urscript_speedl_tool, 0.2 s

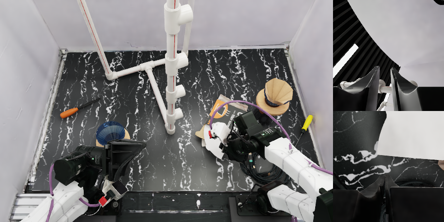R 216 910 333, -40 90 17, 43 3 90, 0. L -82 616 248, 93 -28 -22, 36 78 51, 17. Camera 976, -2 86 50, 100 2 0

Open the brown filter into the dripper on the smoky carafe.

speedl(in_tool([-0.009, -0.003, 0.061, 0.00, 0.01, -0.02]), a=5) # right
rq_move(255) # right
speedl(in_tool([0.000, 0.000, 0.000, 0.00, 0.00, 0.00]), a=5) # left
rq_move(204) # left
